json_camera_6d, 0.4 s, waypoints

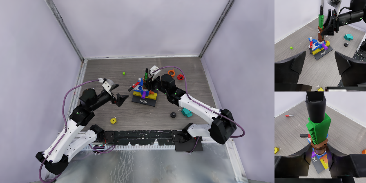R 64 -69 862, -66 -47 59, 72 -62 31, 40. L -89 -6 737, 75 -52 41, 66 65 -38, 89. Camera 956, -3 -49 -87
{"right": {"position": [0.064, -0.069, 0.862], "rotation": [-0.214, -0.629, -0.747, 0.719, -0.619, 0.315], "gripper": 0.040}, "left": {"position": [-0.089, -0.006, 0.737], "rotation": [0.068, -0.557, -0.828, 0.655, 0.650, -0.384], "gripper": 0.089}}

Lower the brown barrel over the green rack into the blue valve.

{"right": {"position": [0.063, -0.064, 0.874], "rotation": [-0.218, -0.629, -0.746, 0.714, -0.624, 0.318], "gripper": 0.000}, "left": {"position": [-0.089, -0.006, 0.737], "rotation": [0.068, -0.557, -0.827, 0.655, 0.650, -0.384], "gripper": 0.089}}
